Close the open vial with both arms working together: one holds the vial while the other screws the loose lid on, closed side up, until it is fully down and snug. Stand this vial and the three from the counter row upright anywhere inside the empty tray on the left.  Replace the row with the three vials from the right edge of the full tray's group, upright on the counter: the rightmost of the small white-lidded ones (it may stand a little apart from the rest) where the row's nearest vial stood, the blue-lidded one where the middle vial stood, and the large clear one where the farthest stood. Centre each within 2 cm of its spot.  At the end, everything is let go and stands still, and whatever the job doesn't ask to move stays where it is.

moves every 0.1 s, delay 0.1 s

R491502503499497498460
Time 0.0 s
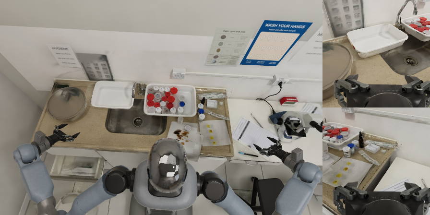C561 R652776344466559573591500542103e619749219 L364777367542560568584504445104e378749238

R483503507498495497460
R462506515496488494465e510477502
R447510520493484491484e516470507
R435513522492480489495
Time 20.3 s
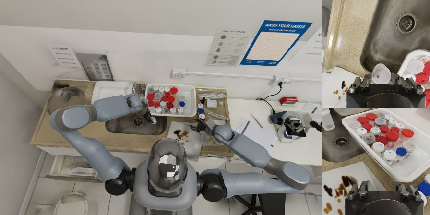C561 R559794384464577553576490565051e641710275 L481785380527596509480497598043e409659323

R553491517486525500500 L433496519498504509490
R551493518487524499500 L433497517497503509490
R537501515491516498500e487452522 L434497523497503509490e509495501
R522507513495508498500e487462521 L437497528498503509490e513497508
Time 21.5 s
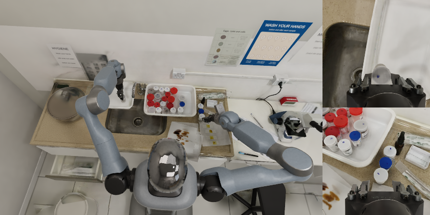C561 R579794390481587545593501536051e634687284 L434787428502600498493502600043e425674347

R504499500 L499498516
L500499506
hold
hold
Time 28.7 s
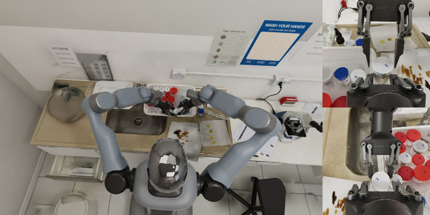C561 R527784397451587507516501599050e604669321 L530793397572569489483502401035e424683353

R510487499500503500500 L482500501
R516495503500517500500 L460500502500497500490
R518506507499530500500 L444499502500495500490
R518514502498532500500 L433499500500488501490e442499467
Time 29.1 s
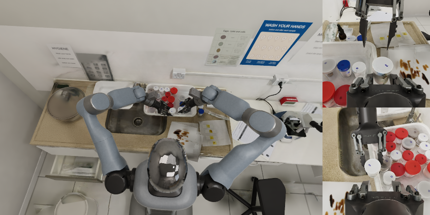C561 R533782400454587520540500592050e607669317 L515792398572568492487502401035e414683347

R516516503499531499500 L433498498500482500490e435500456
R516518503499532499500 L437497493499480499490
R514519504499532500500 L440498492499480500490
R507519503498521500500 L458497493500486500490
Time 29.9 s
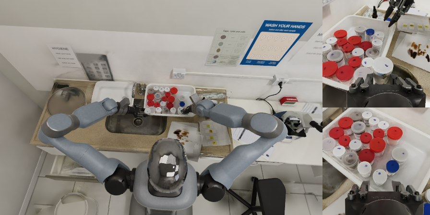C561 R542793405473587541585501553050e609671318 L480791398571568518523503403035e385684323

hold
hold
R499506502 L491500500499496500490
R497512505 L482500502499493500490
R493524510 L461501505500486500490
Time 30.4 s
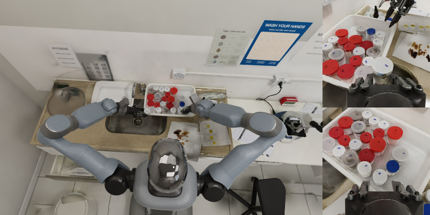C561 R542795406473587541585501553050e607672321 L476791398570568521527502404035e382686318

R490531516 L445500507500480500490
R492527513 L437501511500477500490
R496518510 L436500515500477500490e471532447
R497509507 L438501525500477500490e478531462
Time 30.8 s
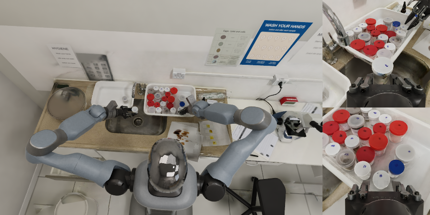C561 R538805411473587541585501553050e603676328 L450792403559569541556502417035e373692303

R498505504 L442501536501478499490
R499502503500500500473 L447502548501480500490
R500501502500500500473 L452506554500481500490
R499500501500500500481 L463507561500485500490
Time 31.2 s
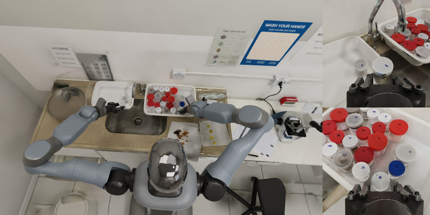C561 R538807412474587541585501553041e602678330 L429793420545568557578501437035e370698301

R499500500500500500482 L469509565500488501490
R499492500500500500482 L474509565500489502490e521498552
R499485500500500499482 L475510562500490501490e521504548
R499467501 L482506545500493501490
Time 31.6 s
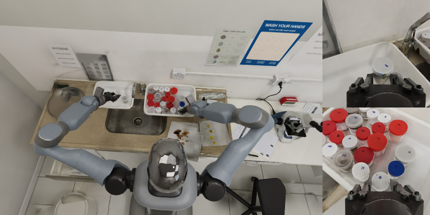C561 R538804412474588541585501553041e603676328 L420796446536569563586501450035e376697318

R499456500 L486503530501495501490
R515457495501501501490e517483467 L492501514501497500490
R532465487501502501490e525487460 L495501505
R550486479500505500490 L498500502
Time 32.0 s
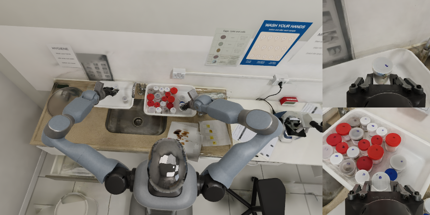C561 R545788410474587542586501552041e608670317 L417797453533569565588502453035e380698325

R556499475500505500490
R556508473498505500490
R551505476499505501490 L499499501
R535503483500503501490e510498473
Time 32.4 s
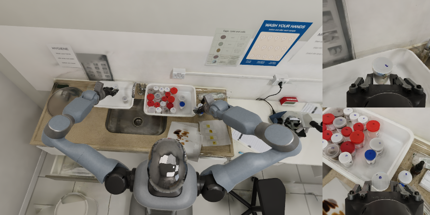C561 R568788401478587544589500546041e619671302 L417797453533568565589502454035e380698325

R521503488499502500490e499491486
R510500495
R503500498
hold
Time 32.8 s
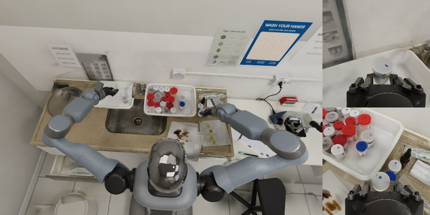C561 R573789398478587543590500544041e621670296 L417797453532568565589502454035e380698326

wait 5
R501509498 L500508500
R501518497 L500516501
R501531497 L499531500
R500539498 L499539501
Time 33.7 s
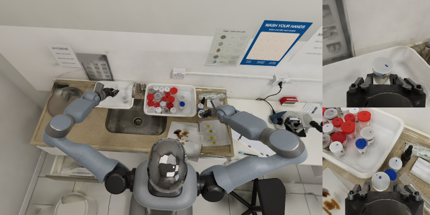C561 R573795398479587543590500544041e621672299 L417802454533568566589502454035e381700328

R500534499 L499535499
R500523501 L499523499
R501513503 L499512502
R501510503 L499510501
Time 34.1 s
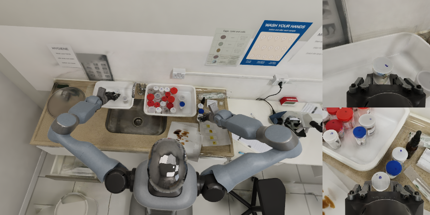C561 R573807396478588542590501544041e622677305 L417813453533568565589502454035e383704332

R501504503501501500514 L500505501499500501516
R501500503501500500509 L501501501499500501516
R500499501501500501506 L500499501500500500513e498503498
Le497503497
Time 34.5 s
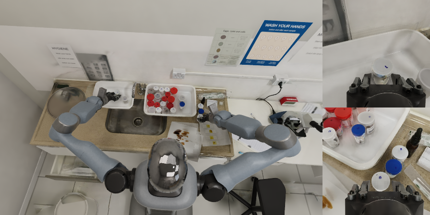C561 R573807397478587543590501544049e622677305 L417814453532569565589502454048e383705332

R502493497 L496496494
R503486493 L494490489
R508473498500508500500 L488476477
R511463504500516500500 L485466468
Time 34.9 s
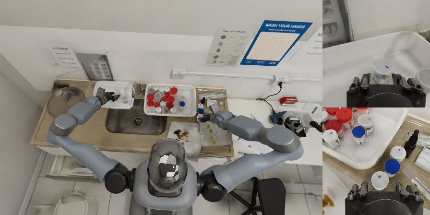C561 R576802395480588544592501539049e623676301 L414809448532569565589503454049e379704325

R508470513501515500500 L487457469
R503483517501513500500 L492455471
R503494512501508499500 L496465480e482510458
R501497506 L499478487e488513472
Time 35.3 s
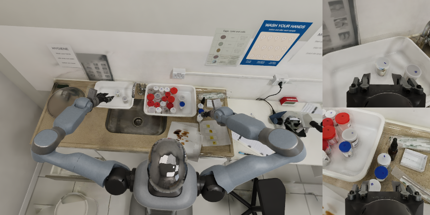C561 R578794400489587548598501521049e621672299 L407793437531569565589503454049e370702308

L501489494
L502495499
L501502498
L501502498
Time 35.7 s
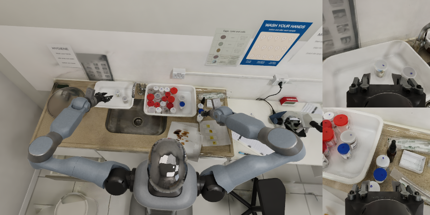C561 R579794400490587548598500521049e621672300 L408790436532569565589502454049e368705302

L501502498
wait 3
R499506504 L505499492500502500500
R498512507 L510497485500504500500
R498523513 L523493468500508500500
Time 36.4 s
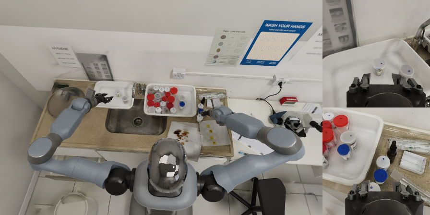C561 R578796401489587548598501520049e620673303 L409791433534569564587502452049e366711297

R497531519 L534489455501512500500
R498527515 L549487451501515498500
R499519511 L556483454501517497500
R499510507 L562480462502519498500
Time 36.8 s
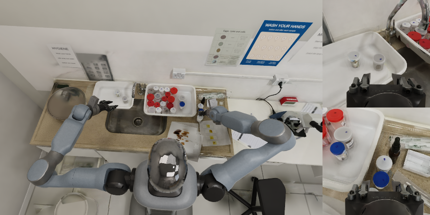C561 R577806408490587548598500520049e618677312 L426788413546570555576502434049e363727285

R500506503 L562486466502520499500e498479504
R499502502500499500470 L566493473501522500500e498436524
R499500502500499500470 L568497479500522501500
R499500501500500500480 L566501488499522502500
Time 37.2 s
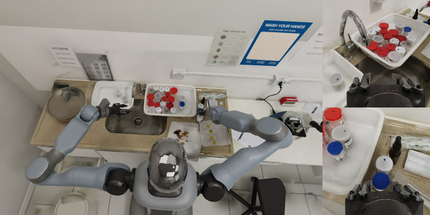C561 R577808408490587548598500521039e617678314 L454782402562568540552503415049e366716293

R500500500500500500482 L567504492499522501500
R500492500500500500482 L566503498500522501500
R500484500500500500482 L567501499499522501500
R500469500 L568499501500521501500
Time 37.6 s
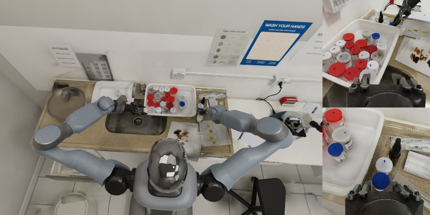C561 R577804409490587548598500520039e617676312 L484783399571569516521502402049e380692320

R500458499 L568499502501521500500e546494558
R489452498500492500490e503485473 L565499501500520500500e546502553
R478455494500484500490e500485476 L561498503500519500500
R465472492501476501490 L544497505501513499500
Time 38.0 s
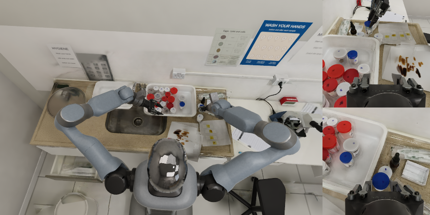C561 R572787408484588546595501532039e617671306 L512782397572569493489501401049e398689341

R457490490500470500490 L528498506501508499500
R456500487499468500490e487493514 L512499504500503500500
R456500489500468500490e482492519 L505498503
R458501489500469500490 L500498503
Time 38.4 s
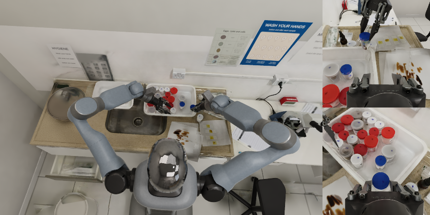C561 R552784403464587534569500572039e613668308 L519782398571569488483502402049e407689348

R457501490500469500490 L501498503
R457499491500469500490 L501499503
R457500491500469500490
R468500494500477500490
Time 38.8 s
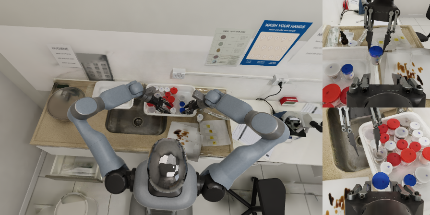C561 R533784398453587513529501596039e606668317 L519782398572569489483502401049e407689348

R479500497500485500490
R491500500500493500490e497505508
R497500501e502504503
hold
